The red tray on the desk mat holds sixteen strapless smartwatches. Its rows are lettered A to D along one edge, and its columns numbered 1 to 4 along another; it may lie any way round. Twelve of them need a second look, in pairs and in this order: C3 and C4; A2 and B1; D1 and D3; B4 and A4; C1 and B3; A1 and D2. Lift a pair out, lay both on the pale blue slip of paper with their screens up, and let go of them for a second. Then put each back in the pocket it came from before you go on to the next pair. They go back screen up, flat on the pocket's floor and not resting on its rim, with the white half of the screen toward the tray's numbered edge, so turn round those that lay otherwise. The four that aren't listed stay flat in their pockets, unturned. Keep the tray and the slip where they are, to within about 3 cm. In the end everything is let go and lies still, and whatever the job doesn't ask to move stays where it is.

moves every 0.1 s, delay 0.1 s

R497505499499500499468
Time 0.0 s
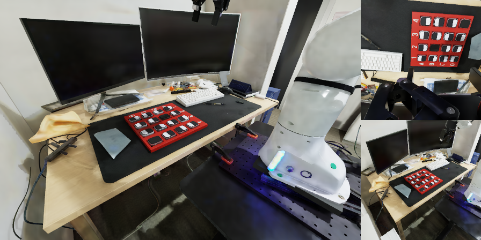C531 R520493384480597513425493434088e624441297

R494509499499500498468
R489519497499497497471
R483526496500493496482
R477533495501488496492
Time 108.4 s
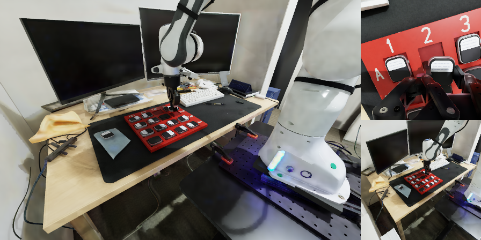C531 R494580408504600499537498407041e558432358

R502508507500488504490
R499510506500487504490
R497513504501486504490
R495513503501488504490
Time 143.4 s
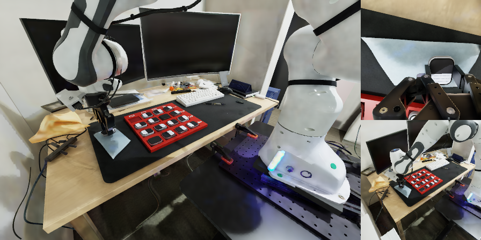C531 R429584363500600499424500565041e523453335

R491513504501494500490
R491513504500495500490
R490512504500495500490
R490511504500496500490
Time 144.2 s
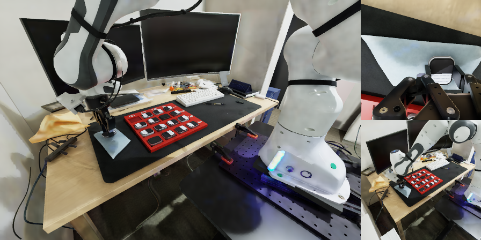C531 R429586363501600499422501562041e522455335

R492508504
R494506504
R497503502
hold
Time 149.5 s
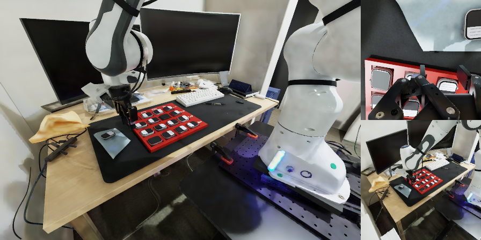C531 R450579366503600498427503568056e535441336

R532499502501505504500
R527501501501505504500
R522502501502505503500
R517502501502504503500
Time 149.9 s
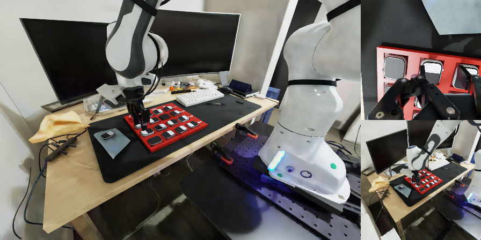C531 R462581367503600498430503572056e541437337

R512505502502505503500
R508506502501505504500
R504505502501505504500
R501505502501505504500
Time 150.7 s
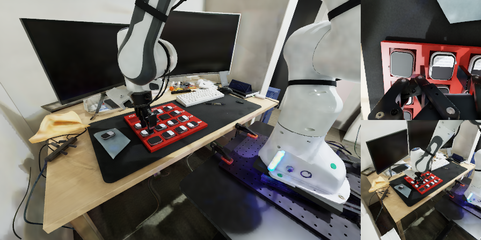C531 R468584367503600499435503576056e542436337

R494508501501505503500
R493508501501505503500
R493507501501504503500
R493506501501503503500
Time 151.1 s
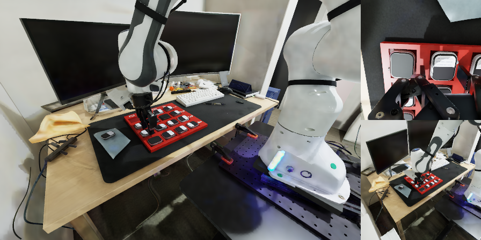C531 R469585367503600499437503578056e541437337

R492505501501502504500
R492505500501502504500
R492504500500502504500
R493504500500502503500
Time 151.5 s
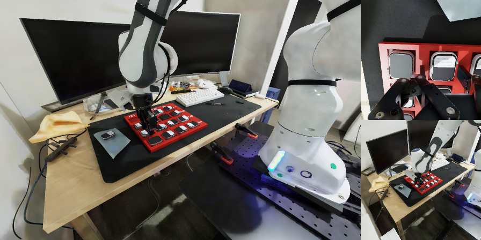C531 R468586367503600499438502578056e541437337

R495504500
R497503500
R498502501
hold
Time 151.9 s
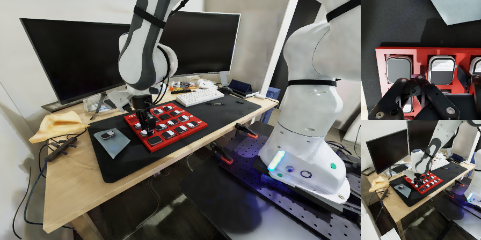C531 R467587367501600500439501579056e540437337

hold
hold
hold
hold
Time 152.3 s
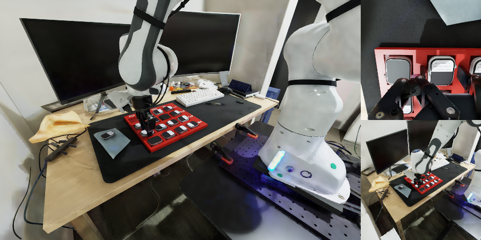C531 R467587367500600500439500579056e540438337

hold
hold
hold
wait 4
R501499500500500500472
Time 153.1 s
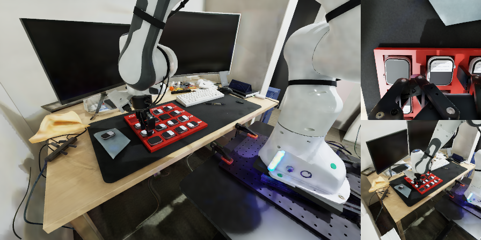C531 R467587367500600500439500579056e540438337

R501499500500500500472
R501499500500500500475
R501499500500500500486
R501499500500500500487
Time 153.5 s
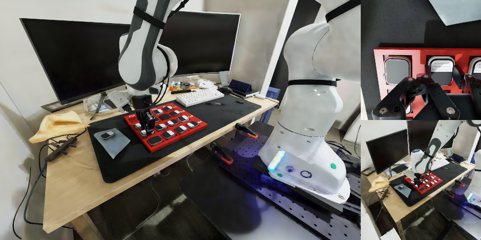C531 R467587367500600500439500579041e540438337

R501499500500500500487
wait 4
R501494500
R501488500
R494482494500495500490
R489477489500490499490
R480479481500483499490
R471483474500478498490
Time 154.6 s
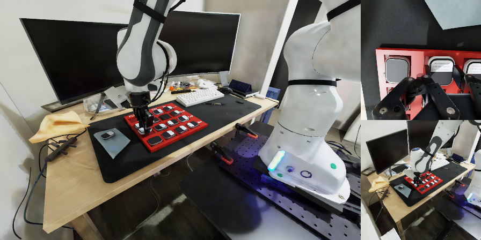C531 R464583367499600500435499576041e542436337

R465490470500474498490
R463497469501473498490
R461505470501472498490
R463512474502474497490
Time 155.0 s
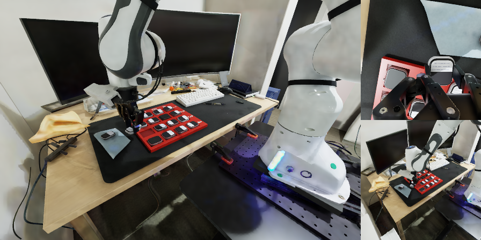C531 R455578358497600499418499558041e541436335

R471514481502480497490
R475517485502480497490
R479518488502479497490
R483516491501482497490
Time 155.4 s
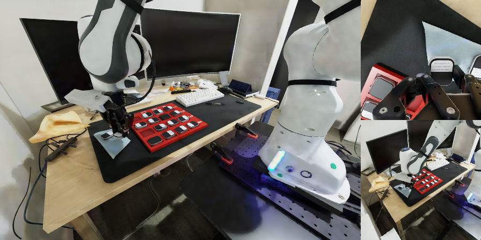C531 R446579352497600499407498538041e537440334

R486517493501481497490
R489518496501480497490
R491517498501483497490
R494517499501482497490
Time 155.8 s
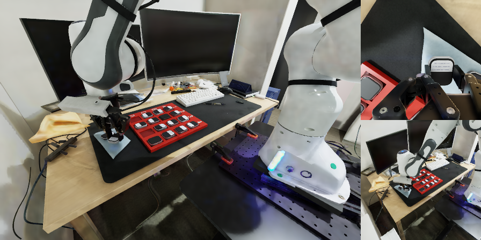C531 R443582350498600499402498522041e534442334

R495517499501480497490
R497515499501482498490
R497515499501483498490
R497514500501484498490
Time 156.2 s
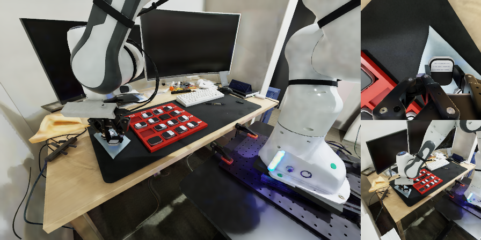C531 R442585350499600499400499502041e531444335

R496513500501486499490
R496513500501489499490
R496512500501493499490
R496511499501496499490
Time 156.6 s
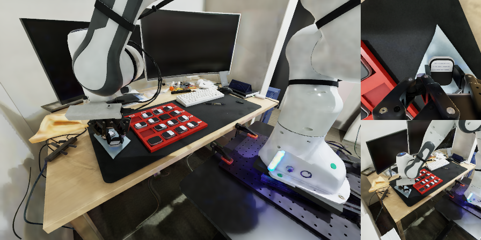C531 R442586350500600499401500489041e531445336

R496511499
R496510499
R496510500
R496509500
R496509500
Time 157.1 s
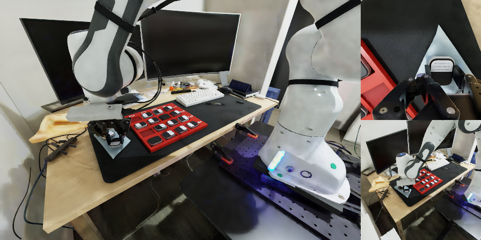C531 R442587350500600499401500487041e530446336

R496508500
R497506500
R498503500
hold
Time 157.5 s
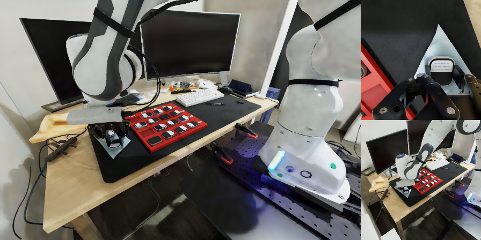C531 R441589350501600500401501486041e529447336

hold
hold
hold
hold
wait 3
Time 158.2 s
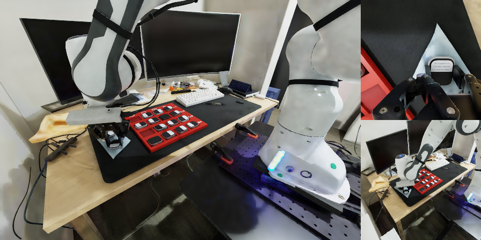C531 R441589350501600500401501486041e528447337

hold
hold
hold
hold
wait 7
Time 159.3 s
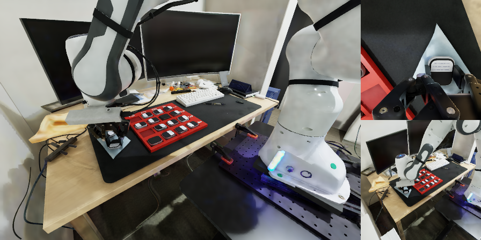C531 R441589350501600500401501487041e529447337

hold
hold
hold
R499500500500500500515
R499500500500500500515
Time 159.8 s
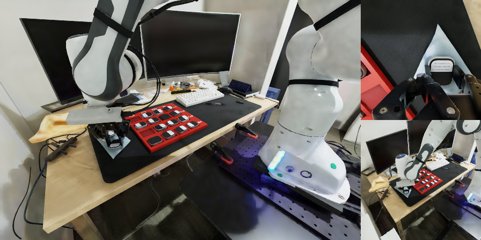C531 R441589350501600500401501487041e529447336

R499500500500500500515
R499501500500500500506
hold
hold
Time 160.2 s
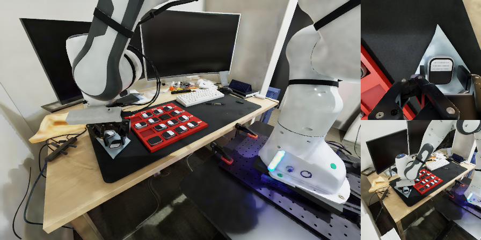C531 R441588350501600500401501487056e529447337

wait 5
R500495500
R500490500
R494484505500504500500
R489479511500508500500
R483481517500515499510
R480485523500520498510
R478491525499522498507
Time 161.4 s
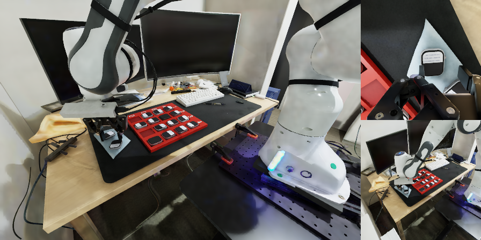C531 R437584352498600501400498495062e529446337

R476497525499524498500
R475505522498524497500
R477510519498522497500
R481511513498517497500
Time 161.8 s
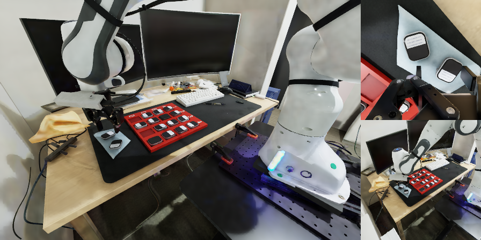C531 R432581360498600501402498518066e528448338

R484513510498518497500
R487513507498518497500
R490511505498516497500
R493511502499516497500
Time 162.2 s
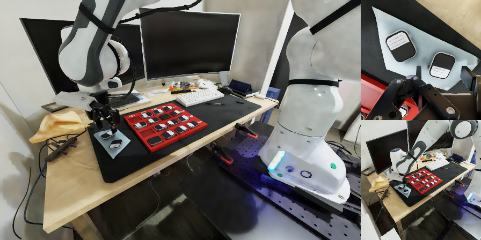C531 R428584364498600501406498535066e524452339

R495512500499518497500
R497510498499516498500
R497510497499515498500
R497509497499514498500
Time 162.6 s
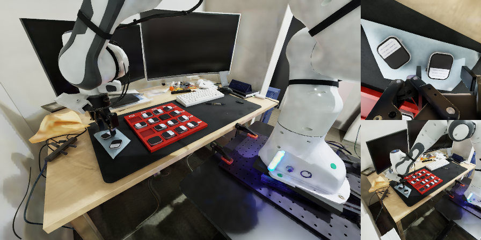C531 R428586365499600501413499549066e522454339

R496507498499511498500
R496507499499509498500
R496506499499506499500
R497505499499504499500
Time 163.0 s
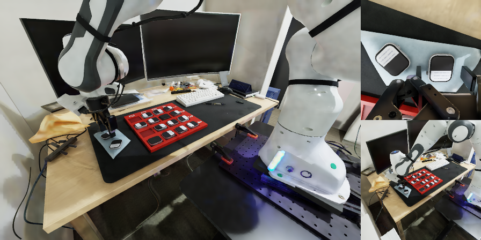C531 R428588364499600500419499558066e522455338

R497504498
R496504498
R496503498
R496503498
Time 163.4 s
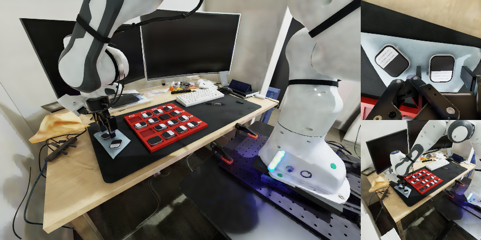C531 R428588364499600500420499560066e521456338

R497503499
R498502499
hold
hold
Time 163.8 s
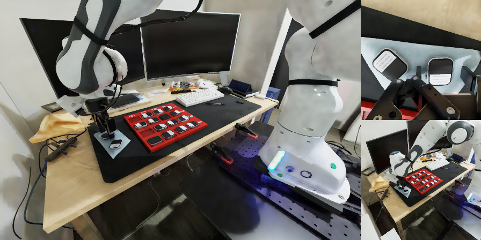C531 R427589364499600500421499561066e521457337

hold
hold
hold
hold
